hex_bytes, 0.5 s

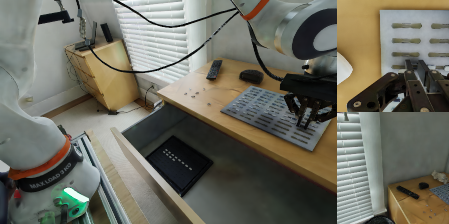R 344 385 366, 1 100 -2, -65 2 76, 14. Camera 407, -10 60 79, 99 16 0

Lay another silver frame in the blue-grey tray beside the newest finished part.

8028077FC8007FE808F47
